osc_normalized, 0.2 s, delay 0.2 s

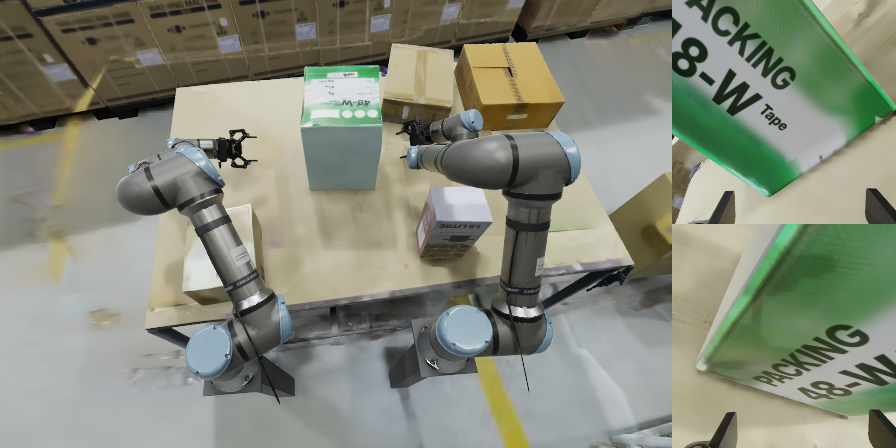R 730 -292 205, 35 62 -71, 86 9 51, 88. L 801 262 172, 21 -92 -34, -72 9 -69, 88. Camera -160 -6 1236, 48 -2 -87, -8 -100 -3

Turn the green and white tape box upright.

[0.083, 0.051, -0.023, 0.104, -0.092, 0.011, -1.00, 0.041, -0.219, 0.011, -0.011, -0.013, 0.008, -1.00]
